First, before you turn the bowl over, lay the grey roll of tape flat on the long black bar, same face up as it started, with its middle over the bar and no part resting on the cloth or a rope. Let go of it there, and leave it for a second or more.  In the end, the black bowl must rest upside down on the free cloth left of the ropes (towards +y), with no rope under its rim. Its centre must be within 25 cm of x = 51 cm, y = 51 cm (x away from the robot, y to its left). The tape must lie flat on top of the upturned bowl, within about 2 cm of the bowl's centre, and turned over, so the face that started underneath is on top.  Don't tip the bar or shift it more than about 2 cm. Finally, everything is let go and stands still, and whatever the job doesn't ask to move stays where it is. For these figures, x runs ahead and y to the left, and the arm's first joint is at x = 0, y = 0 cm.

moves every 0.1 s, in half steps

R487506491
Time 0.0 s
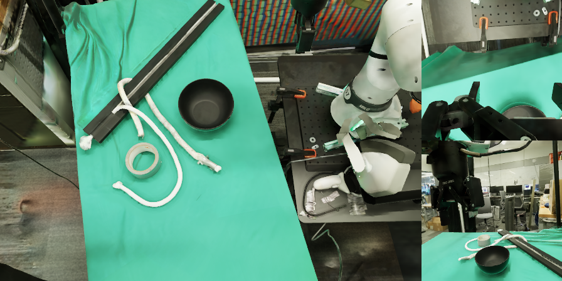C565 R554649386511599506493507400080e667576376

R473512483
R436528459499500502500
R401544436500500504500
R363562409498500503491
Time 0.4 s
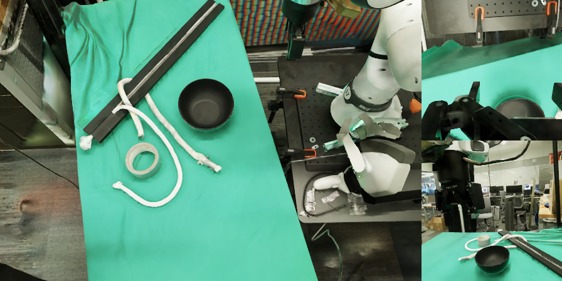C565 R547653382508600507495507400080e661573376

R338574393499500502491
R320578384498500499489
R311582380
R305584378495500497492
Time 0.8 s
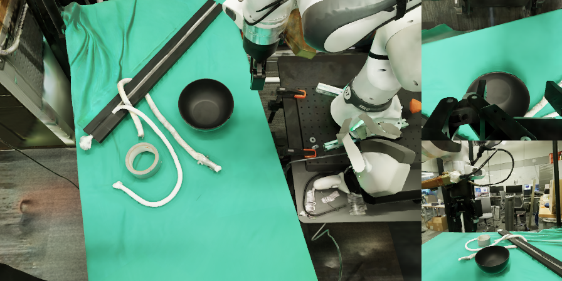C565 R525664367504600508496508400067e637562376

R301584376494500498495
R300586375496502500492
R301586376496502500500
R299584379499500502492
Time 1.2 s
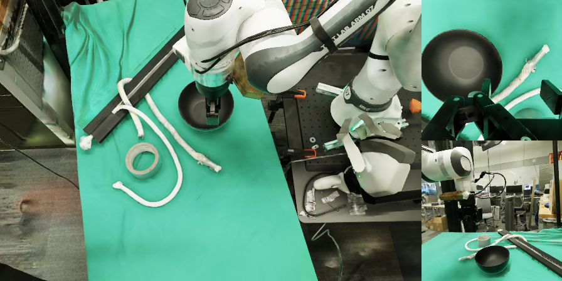C565 R500676350504600506497506400058e604561374

R297586383
R296586384500500504492
R294586383
R309580390500502504494
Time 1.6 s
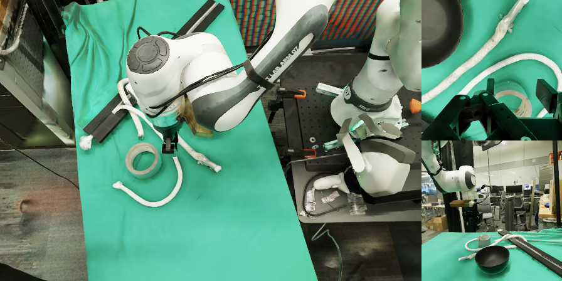C565 R475687334502600505499505400049e576571370

R322574399501502506500
R360556426
R392538449
R428518475
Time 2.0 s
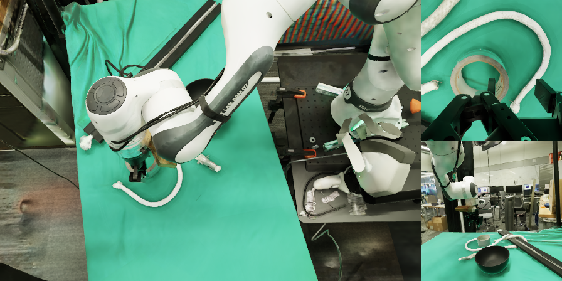C565 R457697322501600503499503400047e559584366

R453500491
R473492501
R482488505506502502500
R488490507506502502500
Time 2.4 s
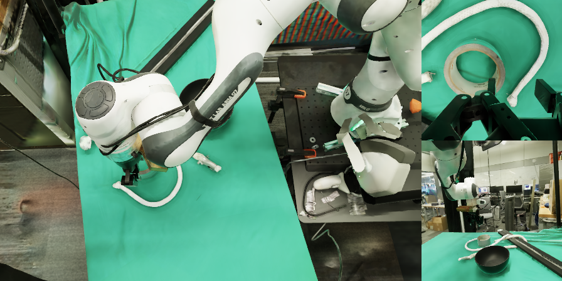C565 R453698321500600503499503400047e556588365

R491492506506502502500
R493494503
R496498502
hold
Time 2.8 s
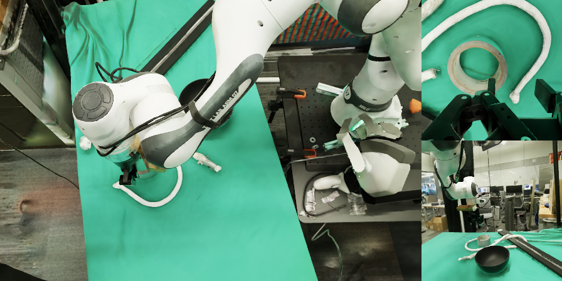C565 R452696321500600505498505400047e556588364

hold
hold
hold
hold
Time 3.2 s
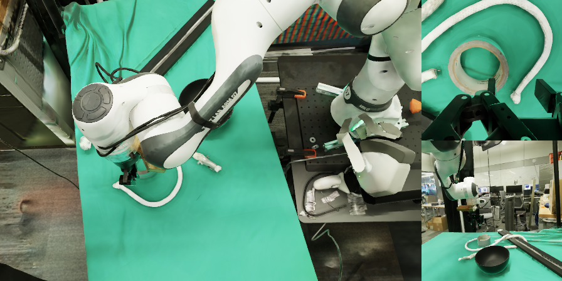C565 R452697321500600506498506400047e555588364

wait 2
R500508500
R499520502
R497548505
R495572508
R492590509
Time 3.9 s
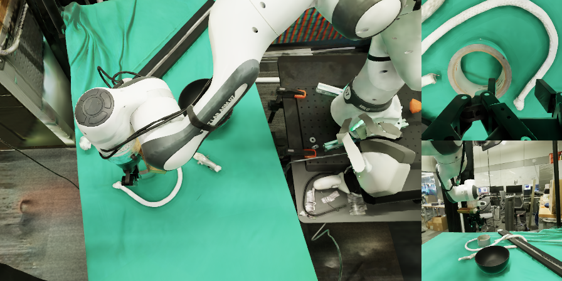C565 R453702322502600506498506400047e554591364

R490600508
R491590503
R492576502
R492550497
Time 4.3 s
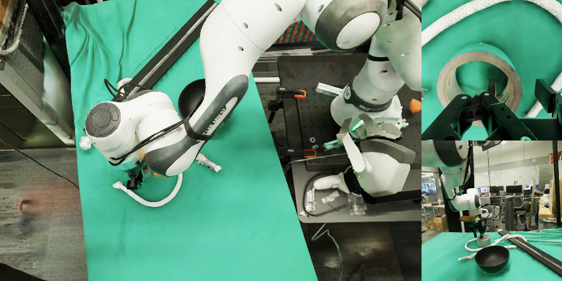C565 R452716324502600506498506400047e550596363

R492530497
R492512495498500503460
R492502495498500503460
R492500495497500505460
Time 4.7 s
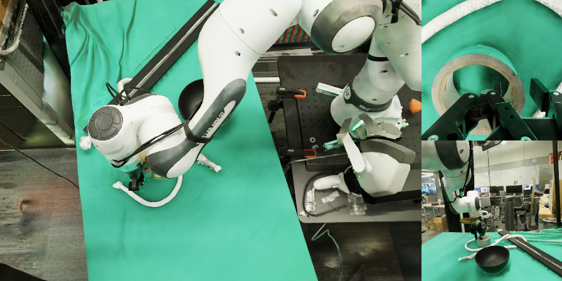C565 R452718324502600506498506400032e549598363

R492500495498500503464
R493502496498500503472
R495502497498500503480
R497504498499500502487
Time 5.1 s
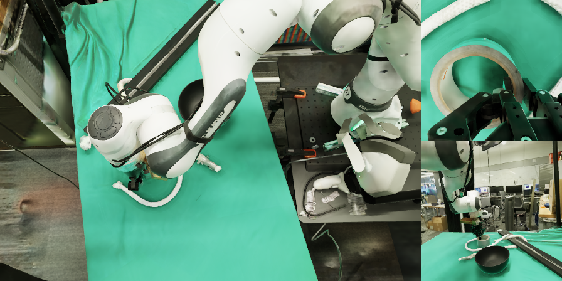C565 R451718324501600506498506400013e549598363

R498504499499500502487
R498502499499500502487
hold
hold
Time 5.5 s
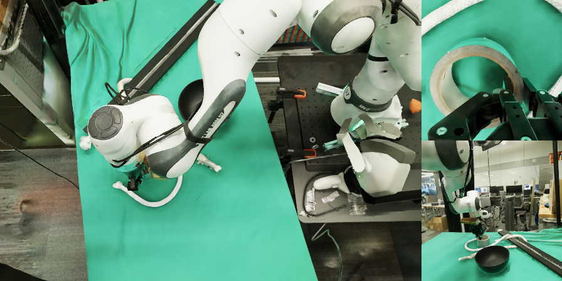C565 R451718323500600505498505400013e549597363

R504502500
R504502500
R504502500
R504502500
R504502500
R504502500
R504502500
R504502500
R504502500
R504502500
R504502500
R504502500
R504502500
R504502500
R504502500
R504490500
R504478500
R506448506
R506418513
R510394551
R516378589
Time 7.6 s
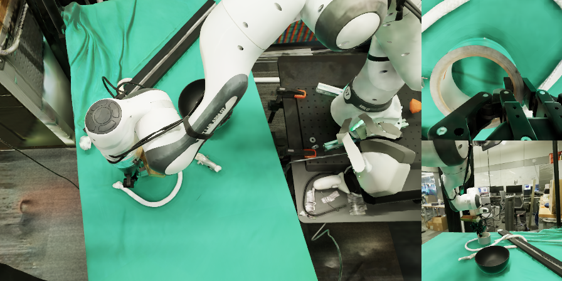C565 R448712325497600505497505400013e551594365

R528388647498500496490
R538402691498498496490
R545424717496496495490
R548440724496496495490
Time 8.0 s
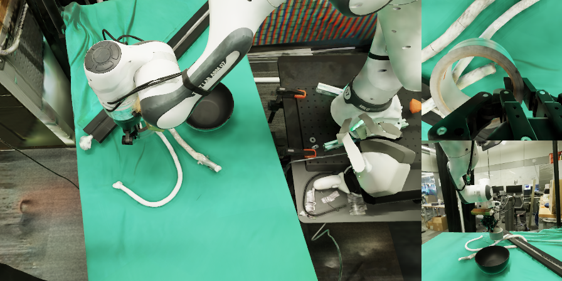C565 R448701348497600506496506400013e556586373

R545458717495494497490
R542470711496494500490
R537478689494494501490
R533484669494494501490
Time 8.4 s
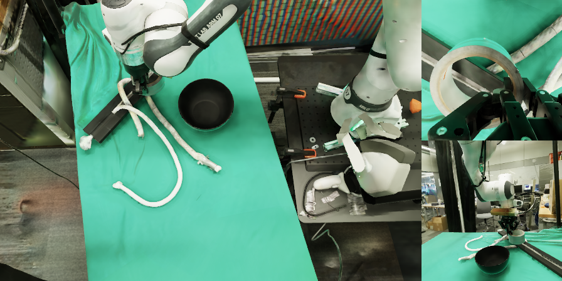C565 R452699387497600505495505400013e562580385

R527484620494494501490
R520482580494494501490
R514480533494494501490
R511478502496494500490
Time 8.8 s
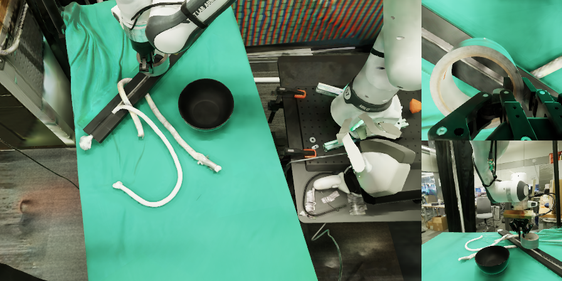C565 R454699403496600505495505400013e563580390

R509476489496494500490
R509476487496494500490
R509476487496494500490
R509476487496494500490
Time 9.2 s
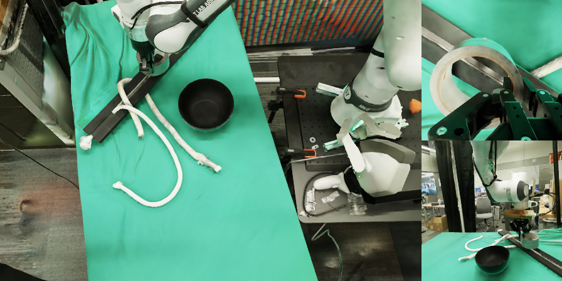C565 R454699402496600504496504400013e563579390

R508478488496496500490
R510484492
R509492497
R509500501
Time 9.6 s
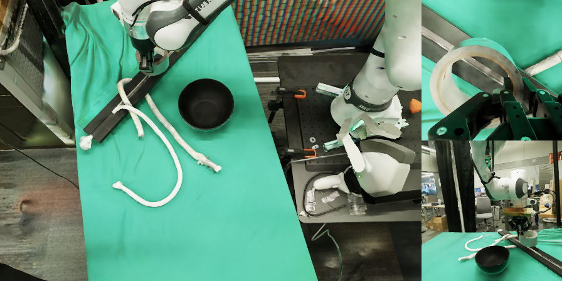C565 R455696401495600503498503400013e565578389

R505502503
R502504504
hold
hold
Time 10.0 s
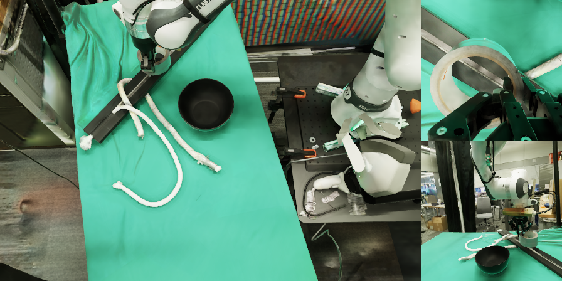C565 R456696401496600503498502400013e565578390

R496502500
R497502498
R496502500
R496502500
R496502500
R496502500
R495512497
R494522494
R492540490
R489556488
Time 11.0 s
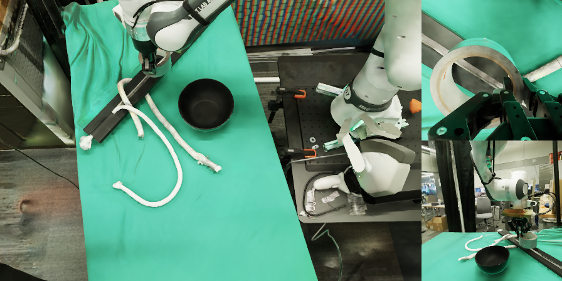C565 R456698400497600502498502400013e565578390

R487558491
R482554495
R482538498
R481522500
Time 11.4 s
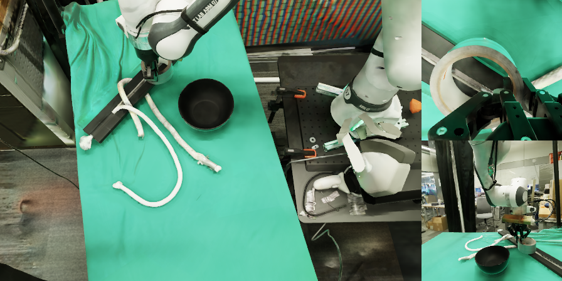C565 R457706399499600501498501400013e562581391

R481508500504500505490
R483506501504500505490
R483506501504500505490
R483506501504500505490
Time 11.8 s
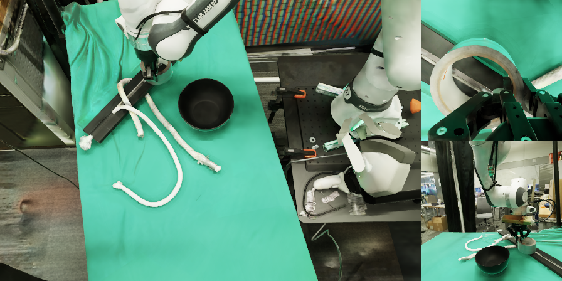C565 R457706399498600501498501400013e561581391

R484506502504500505527
R488506504503502502527
R492504505503502502526
R497504505503502499519
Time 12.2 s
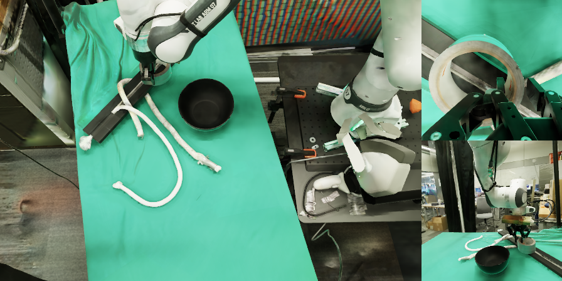C565 R454707399496600501498501400032e560582390

R501502506503502499511
R504500505
R502498504
hold
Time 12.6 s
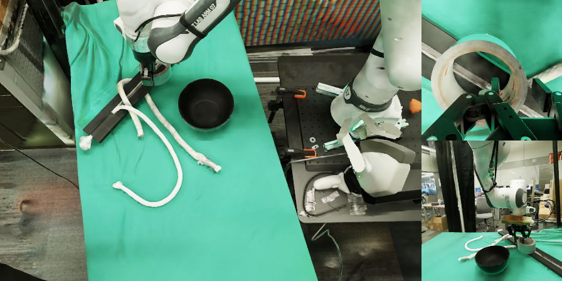C565 R454707399496600503498502400040e560582390

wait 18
R504490498
R504482498
R505460496499498502500
R507442497
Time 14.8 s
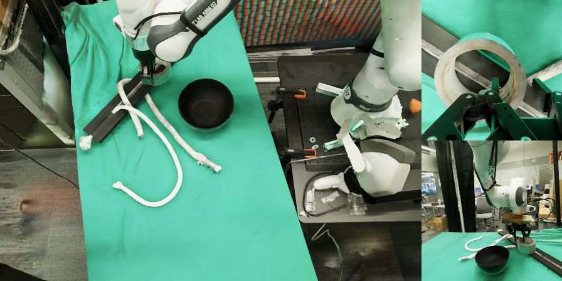C565 R454705400496600503498503400040e561582390

R519428496493490510500
R535422494486482517500
R562432493478468531500
R582444498470460543500
